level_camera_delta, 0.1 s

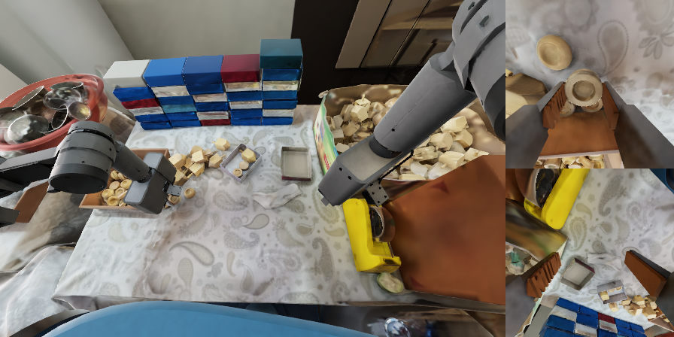R 162 341 137, -1 100 -1, -85 -1 -53, 68. L -278 499 189, 0 100 0, -12 0 -99, 34. Base. Head 7 60. Camera 541, -5 87 50, 100 5 0

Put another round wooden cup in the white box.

R500500500500500500500 L526483516500537500496 B500500501 E500499
